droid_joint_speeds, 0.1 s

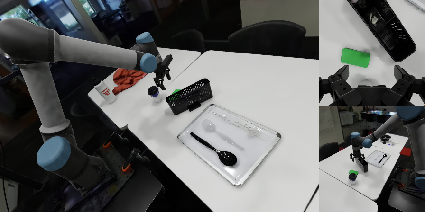R joints -188 -61 105 -133 -90 61, 603 51 165, 0 0 -100, -93 -36 0, 85. Camera 196 -630 677, 31 72 -62, 66 -63 -40

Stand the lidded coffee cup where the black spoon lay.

[0.36, 0.05, 0.03, -0.07, 0.01, 0.20, 0.01]
